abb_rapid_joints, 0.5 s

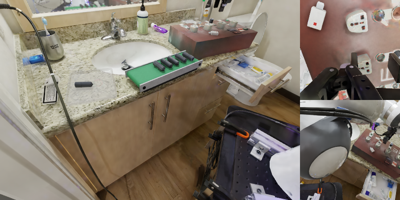R joints -36 24 -23 -93 6 124 77, 589 385 192, 15 1 -99, 74 67 12, 45. Camera -309 314 354, 65 30 -70, 45 -89 4
MoveAbsJ [-36.2,24.3,-22.9,-93.0,5.6,123.7,77.2], vmax, fine, tool0;
g_MoveTo 44.6;

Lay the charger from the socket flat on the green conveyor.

MoveAbsJ [-27.1,39.4,-29.8,-81.1,-14.4,126.1,85.6], vmax, fine, tool0;
g_MoveTo 44.2;
